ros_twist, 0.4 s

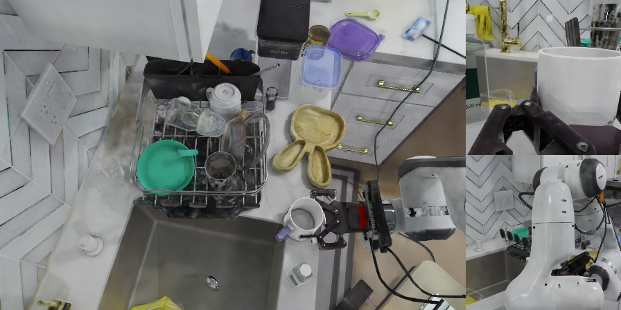R 457 7 51, 61 79 3, 79 -61 2, 80. Camera 400 266 814, 34 -30 -89, -65 -76 1

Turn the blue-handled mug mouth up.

twist: {linear: {x: 0.000, y: 0.000, z: 0.002}, angular: {x: 0.00, y: 0.00, z: 0.00}}
gripper: {position: 0.039}
